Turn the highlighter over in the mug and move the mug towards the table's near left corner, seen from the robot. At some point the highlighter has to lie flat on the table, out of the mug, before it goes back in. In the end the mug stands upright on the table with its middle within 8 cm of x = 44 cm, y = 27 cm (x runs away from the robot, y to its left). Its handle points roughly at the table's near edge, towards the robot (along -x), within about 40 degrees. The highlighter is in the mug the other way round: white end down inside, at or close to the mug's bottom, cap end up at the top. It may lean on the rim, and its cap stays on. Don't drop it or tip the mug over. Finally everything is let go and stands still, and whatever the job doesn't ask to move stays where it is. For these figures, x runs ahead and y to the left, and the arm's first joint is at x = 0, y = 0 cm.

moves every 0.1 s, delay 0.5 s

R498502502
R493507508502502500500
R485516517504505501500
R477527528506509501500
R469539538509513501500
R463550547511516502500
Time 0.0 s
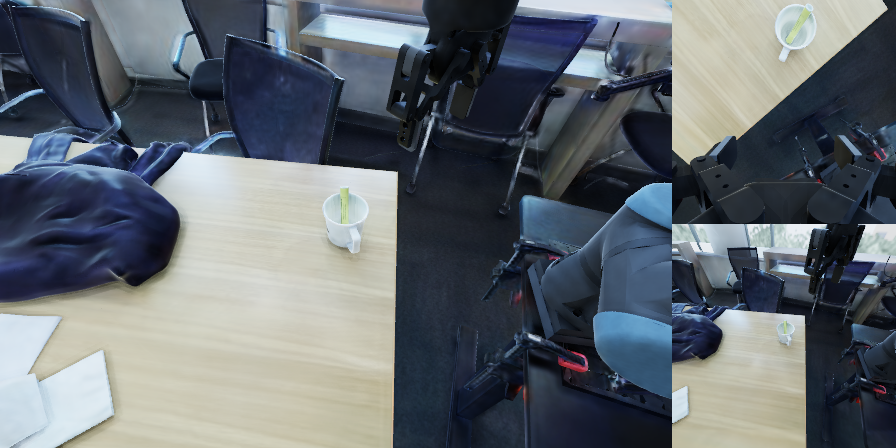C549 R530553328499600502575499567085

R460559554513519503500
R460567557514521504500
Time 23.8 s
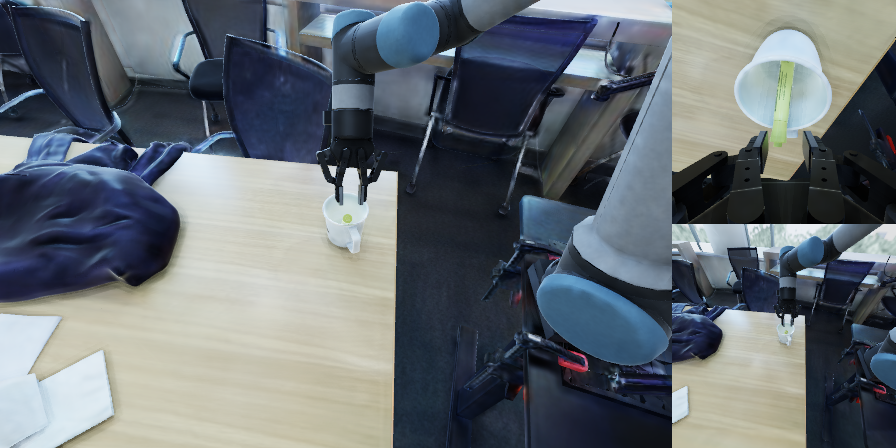C549 R511611360498587451598512516031

R503494504509497505500
R501496503505498502500
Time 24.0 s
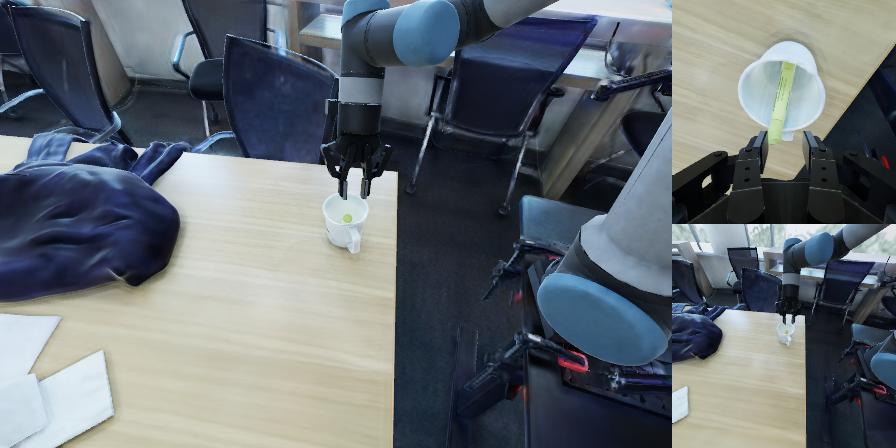C549 R512608361494592461596516522031

R500497502503499501500
R500498502
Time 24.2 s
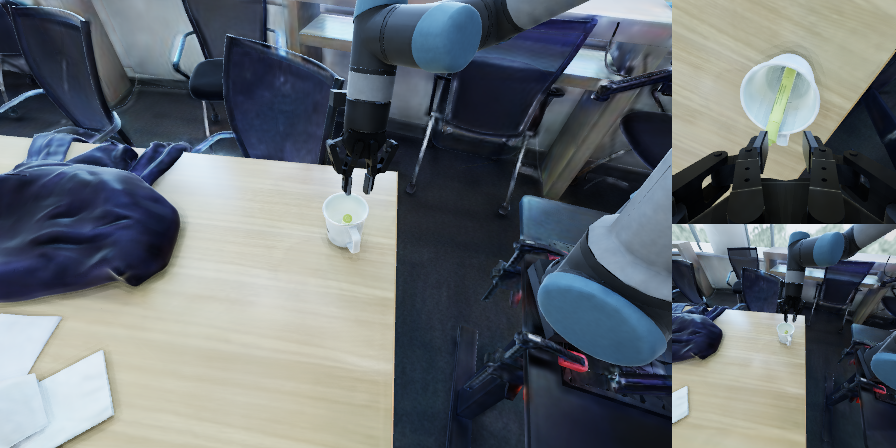C549 R513607362489595471594520529031

R500498501
hold
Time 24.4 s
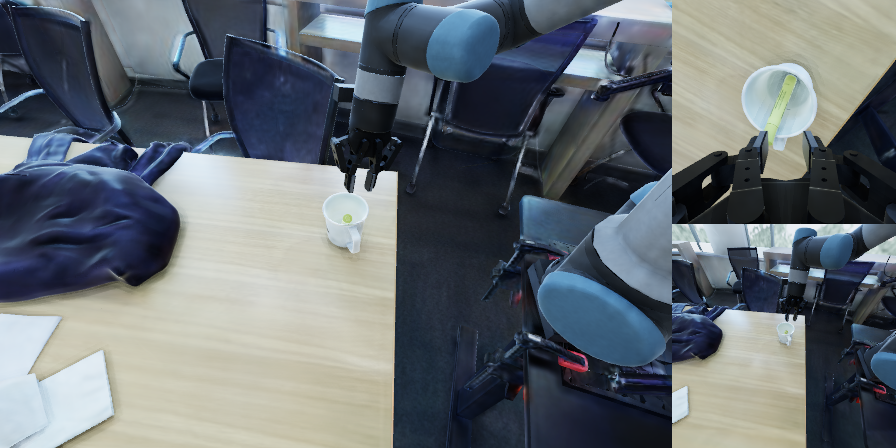C549 R514606363486596476592521532031

hold
hold
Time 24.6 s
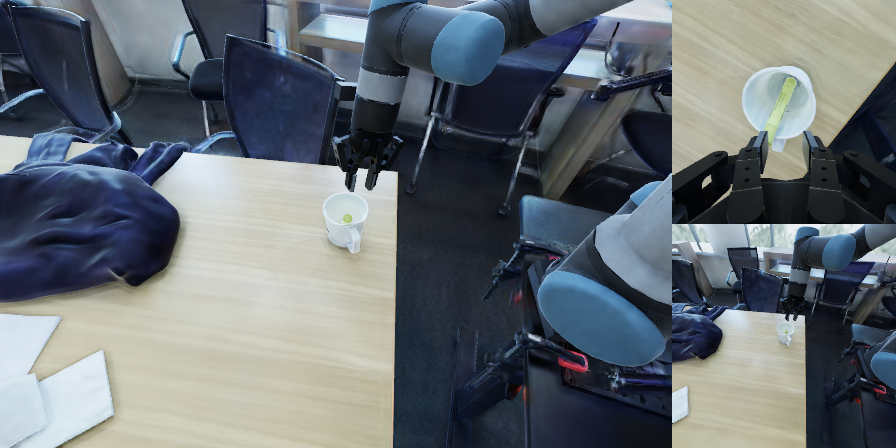C549 R514606363486596477592521533031

hold
hold
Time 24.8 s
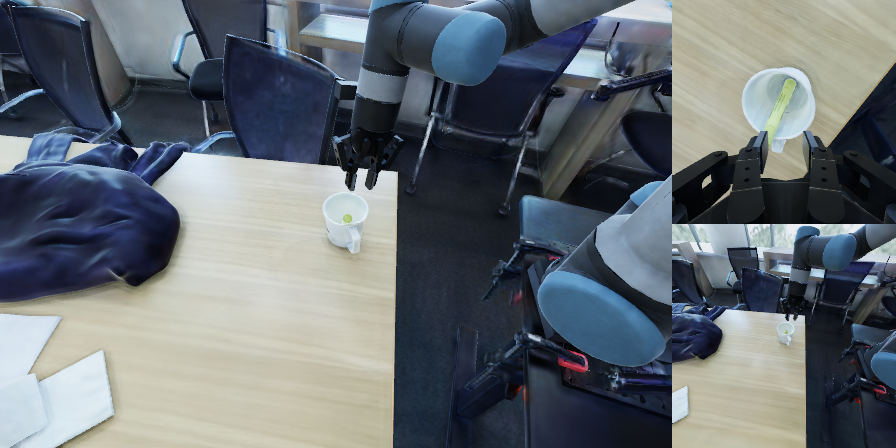C549 R514605363486597478592521533031

R503505502501500501500
R506509505
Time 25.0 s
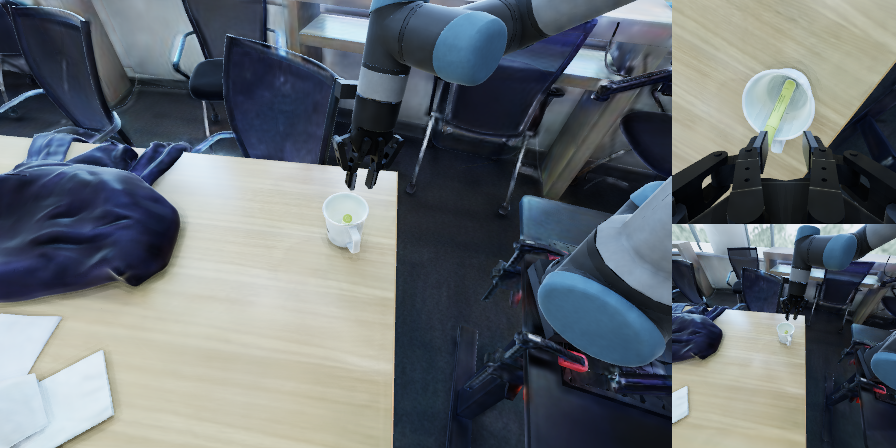C549 R514605364486597479592521533031

R509513508503499502500
R509513509503499502500
R509516509504499502500
R509518509504499502500
R509521509504498502500
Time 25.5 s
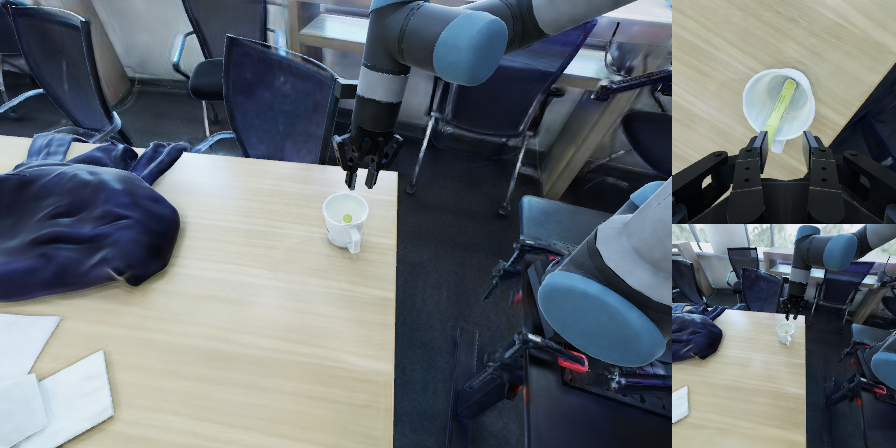C549 R515605364485597479592521534031

R508519508503499502500
R506520506503498502500
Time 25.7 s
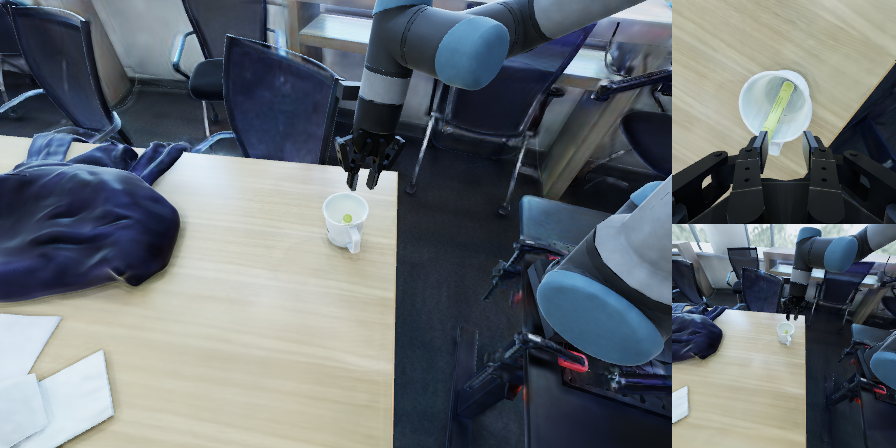C549 R516607365484597481591522535031

R504522505503499502500
R503524503504499502500
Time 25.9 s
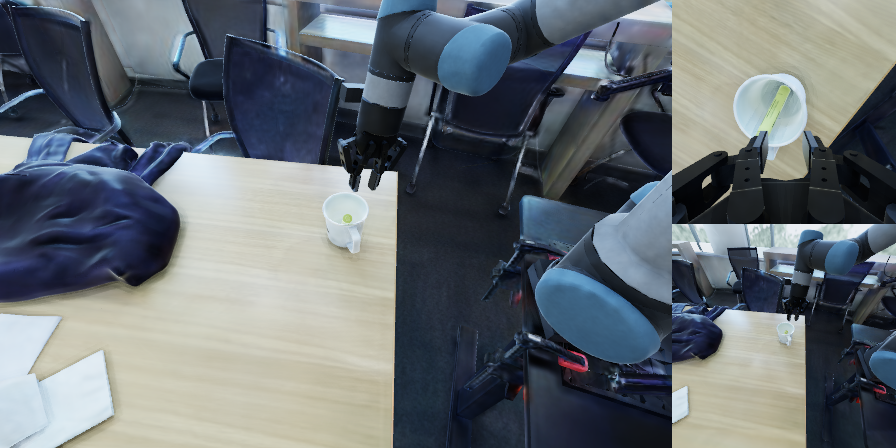C549 R516608366484597482591522535031

R502522503503499502500
R500522502504499502500
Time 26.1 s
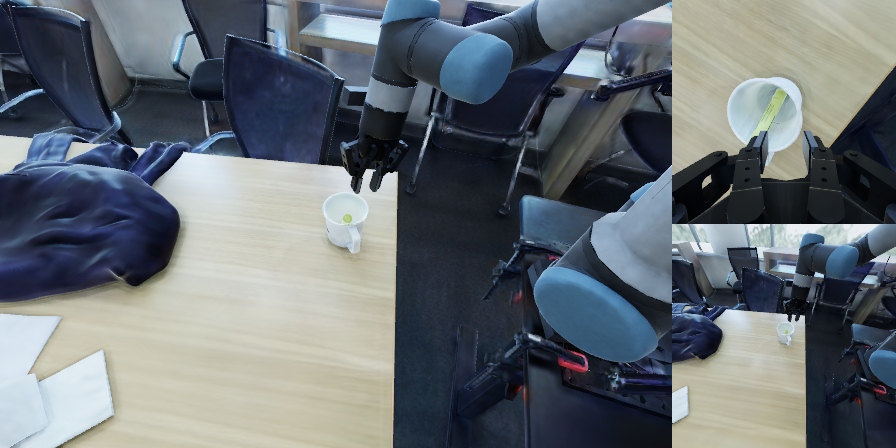C549 R518611367483597484590522537031

R499523501504498502500
R498523500504498502500
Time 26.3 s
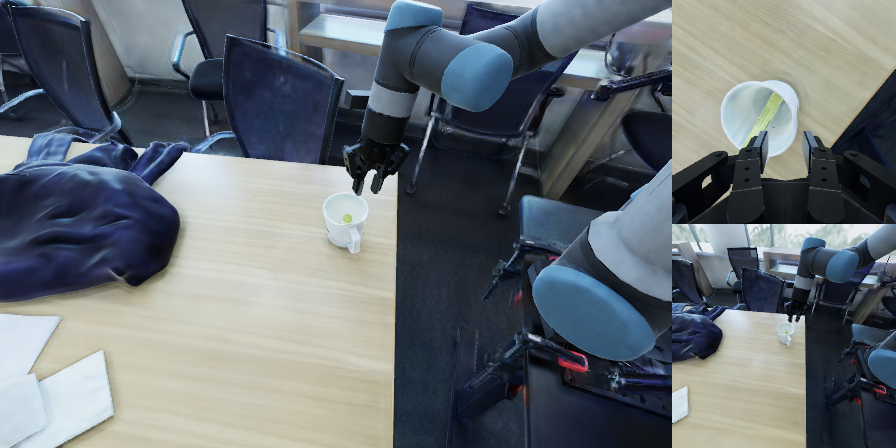C549 R518613367482597485590522537031

R498522499503498502500
R498519499
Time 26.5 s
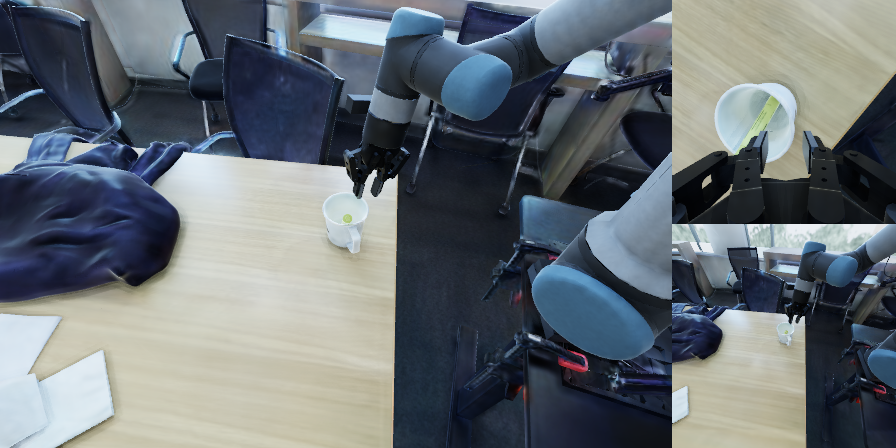C549 R518616368481597486590523538031

R498517498
R498515498
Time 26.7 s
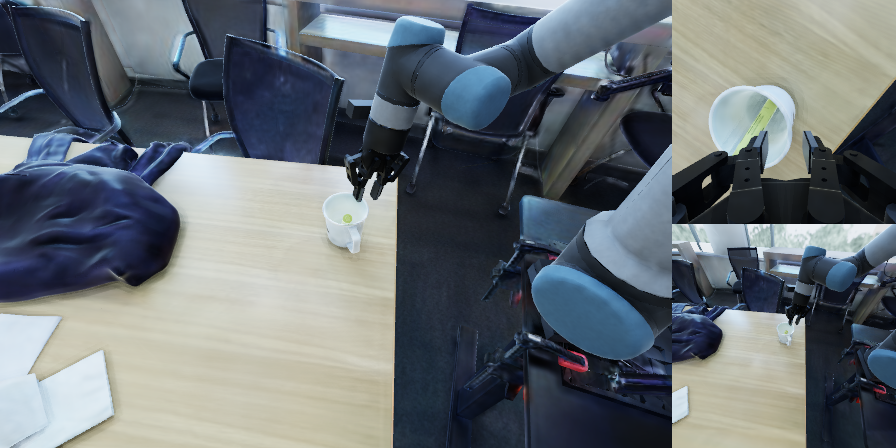C549 R518618368480597488589523539031

R498513498
R499508499
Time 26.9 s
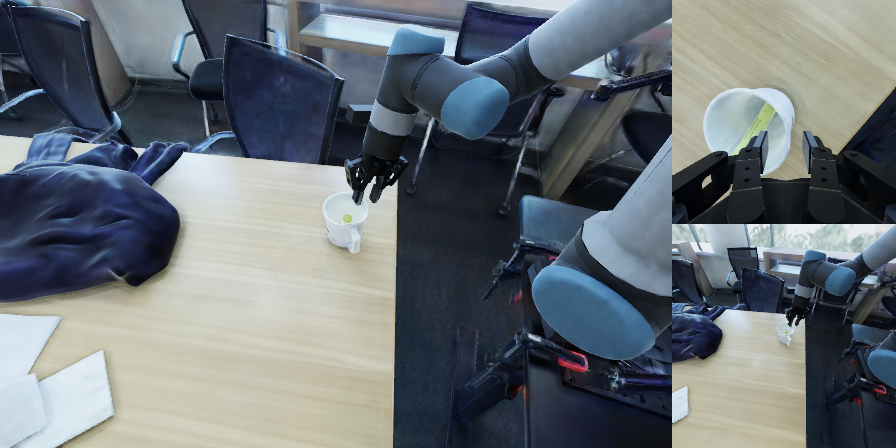C549 R518621368479597490589523540031

R499505499
R500503499500501500468
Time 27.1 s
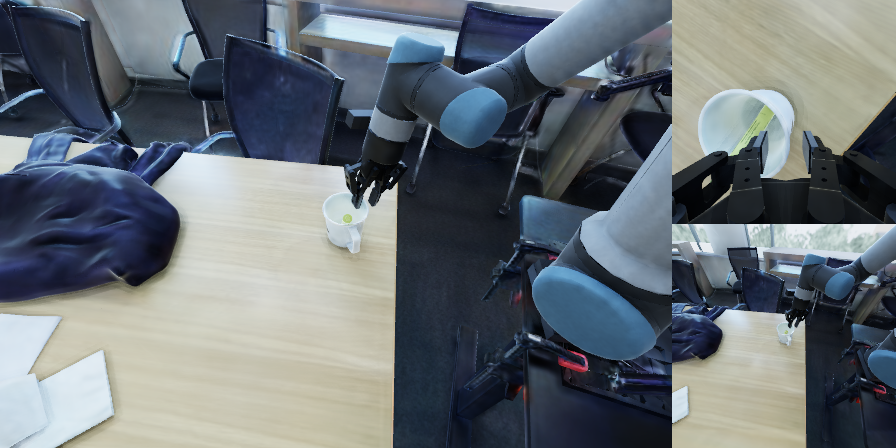C549 R518623368479597490588523541031

R500502499500501500468
R500501499500501500468
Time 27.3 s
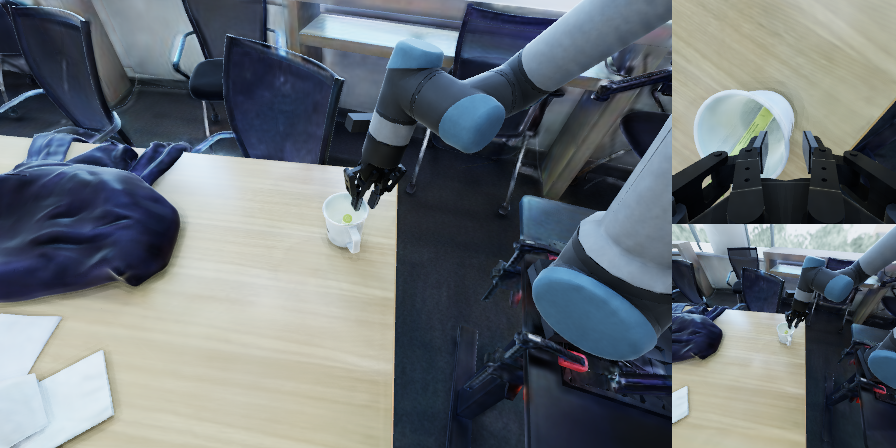C549 R517624368479597490588523541031

hold
R500501500500500500477
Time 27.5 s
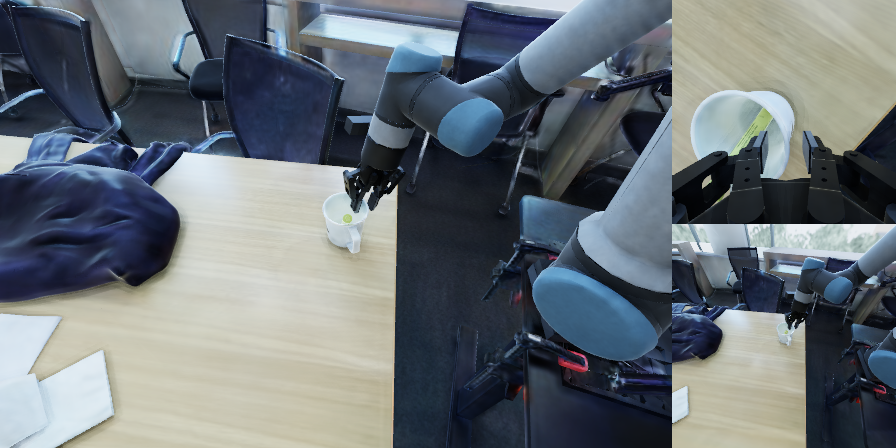C549 R517625368479597490588523541031

R500501500500500500491
R500501500500500500494
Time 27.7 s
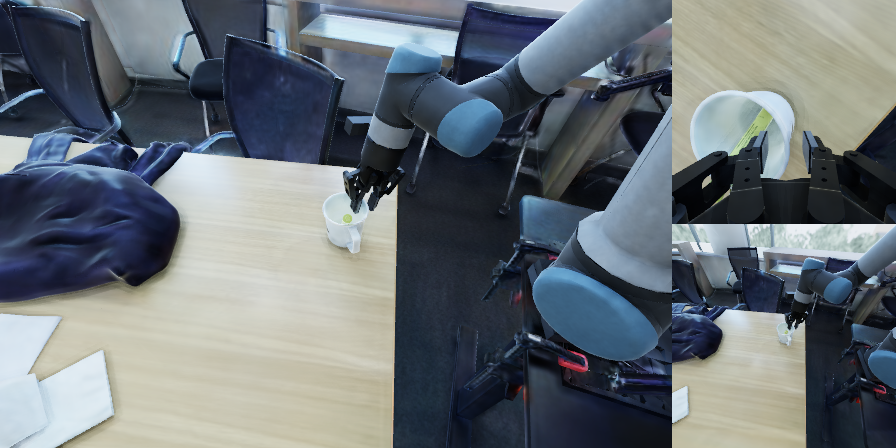C549 R517625368479597490588523541031

R500501500500500500494
R501501500500500500494
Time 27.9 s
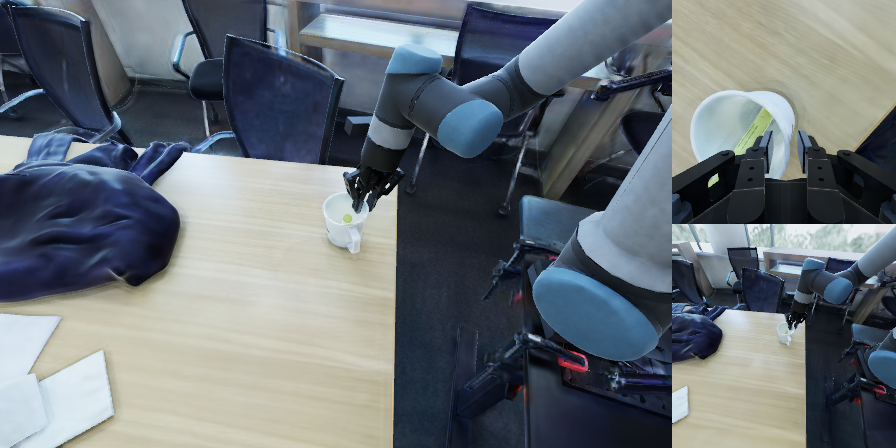C549 R517625367479597491588523541009

hold
hold
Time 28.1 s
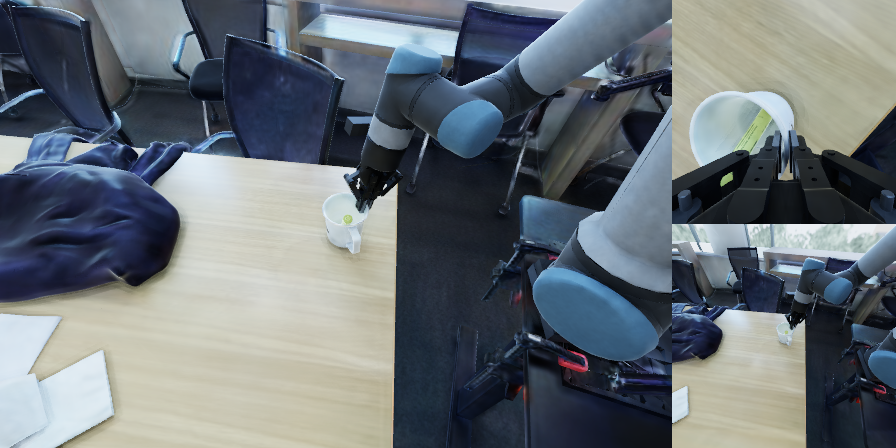C549 R517625367479597491588523541006

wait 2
R501495499
R501489499
R499483495
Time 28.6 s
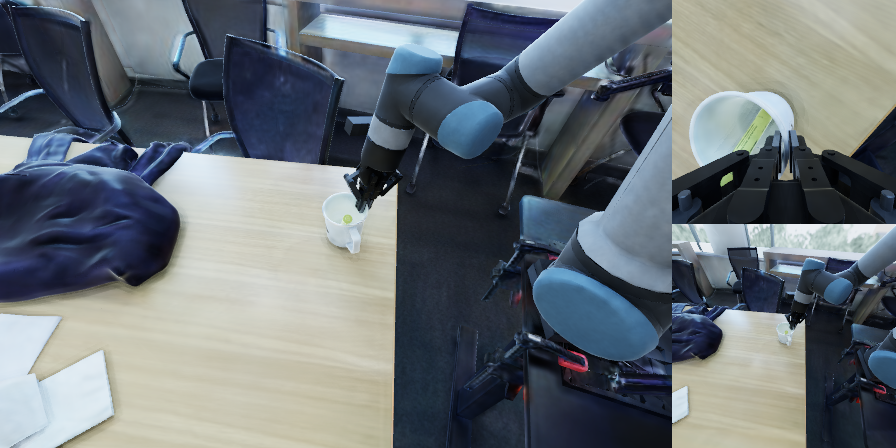C549 R517625368478597491588523541006

R498477492
R497478491
R496480490
R497485493
R498490496
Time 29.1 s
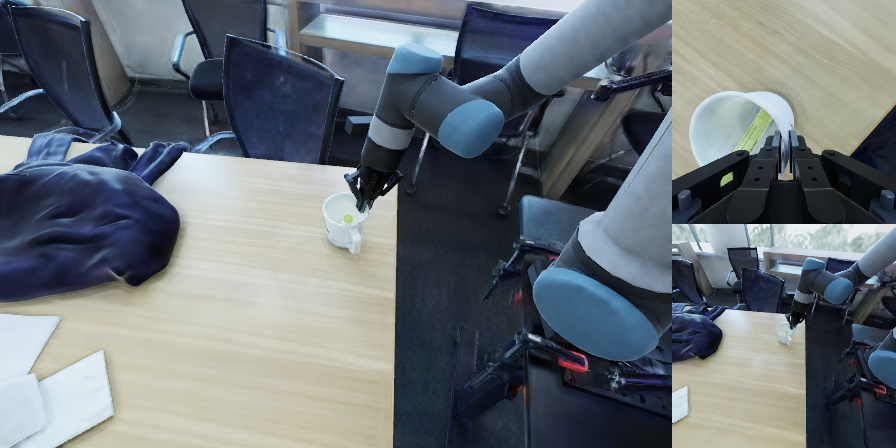C549 R517624367479597491588523541006

R498493498
R499496500
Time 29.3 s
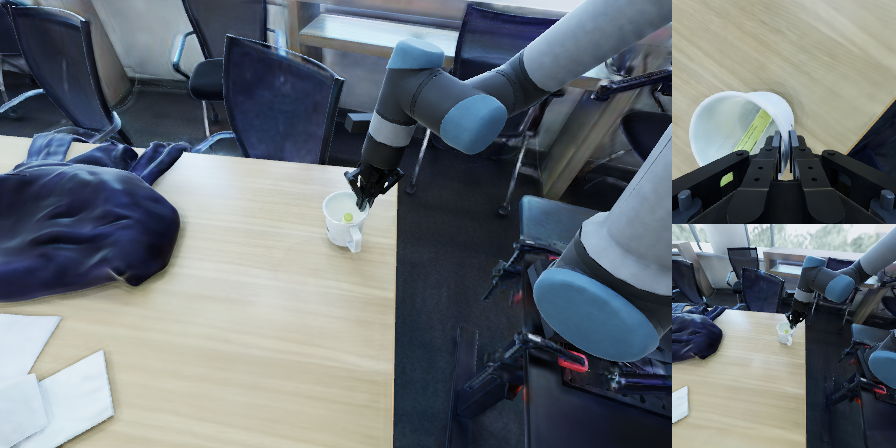C549 R517621366479597490588523541006

R499497501
R499497501
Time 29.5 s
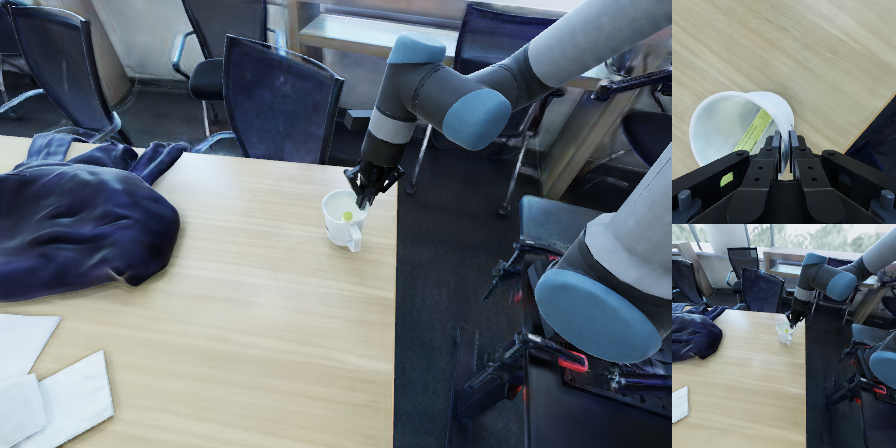C549 R517619364479597490588523541006

R499497501
R499498501
